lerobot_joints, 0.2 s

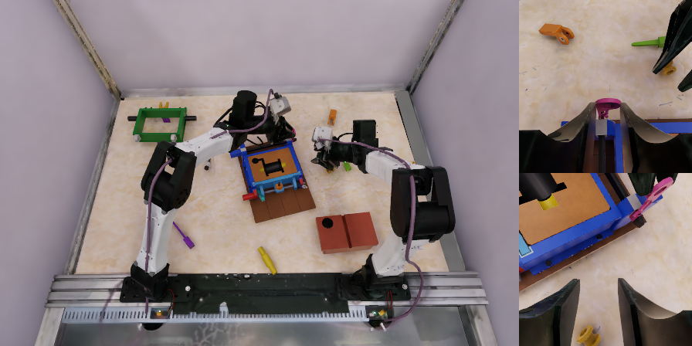R joints 3 97 53 -3 -50 -58, 395 -170 87, 40 79 -46, 91 -30 28, 36. L joints -31 129 95 12 44 15, 461 -97 126, 23 -94 -27, -97 -24 1, 23. Camera -159 -17 945, 49 3 -87, 0 -100 -3
{"right_j1.pos": 3.4, "right_j2.pos": 97.3, "right_j3.pos": 53.4, "right_j4.pos": -3.1, "right_j5.pos": -49.9, "right_j6.pos": -58.3, "right_grip.pos": 42, "left_j1.pos": -30.6, "left_j2.pos": 128.8, "left_j3.pos": 95.3, "left_j4.pos": 11.5, "left_j5.pos": 43.8, "left_j6.pos": 15.5, "left_grip.pos": 27}

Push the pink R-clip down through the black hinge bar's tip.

{"right_j1.pos": 3.4, "right_j2.pos": 97.3, "right_j3.pos": 53.4, "right_j4.pos": -3.1, "right_j5.pos": -49.9, "right_j6.pos": -58.3, "right_grip.pos": 42, "left_j1.pos": -30.7, "left_j2.pos": 129.2, "left_j3.pos": 94.7, "left_j4.pos": 12.0, "left_j5.pos": 43.4, "left_j6.pos": 15.4, "left_grip.pos": 0}
